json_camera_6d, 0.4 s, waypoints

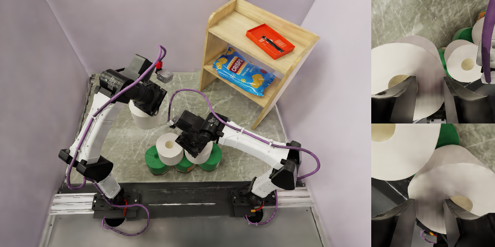R 32 109 829, -29 30 91, 59 -69 42, 36. L -122 -54 753, 30 7 95, 80 53 -29, 35. Camera 976, 2 -51 -86
{"right": {"position": [0.032, 0.109, 0.829], "rotation": [-0.752, -0.659, -0.024, 0.592, -0.691, 0.416], "gripper": 0.036}, "left": {"position": [-0.122, -0.054, 0.753], "rotation": [0.524, -0.846, -0.099, 0.798, 0.529, -0.289], "gripper": 0.035}}

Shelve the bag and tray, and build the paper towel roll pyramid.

{"right": {"position": [0.031, 0.113, 0.837], "rotation": [-0.758, -0.652, -0.004, 0.592, -0.691, 0.416], "gripper": 0.059}, "left": {"position": [-0.122, -0.054, 0.753], "rotation": [0.524, -0.846, -0.100, 0.798, 0.529, -0.289], "gripper": 0.021}}
